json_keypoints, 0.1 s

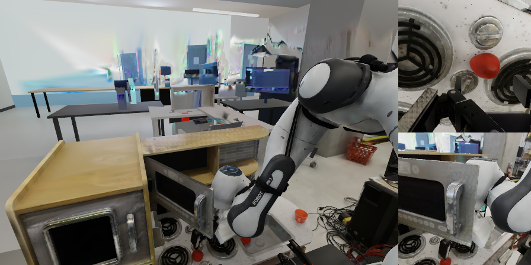R 530 131 78, 12 22 -97, -40 90 16, 65. Camera 6 306 720, 90 -27 -33, -29 -96 0
{"arm": {"points": [515.7, 104.8, 194.5, 546.7, 93.1, 71.5, 512.4, 169.8, 85.0]}}

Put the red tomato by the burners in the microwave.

{"arm": {"points": [514.6, 111.2, 187.4, 545.1, 103.2, 64.1, 509.1, 178.4, 79.4]}}
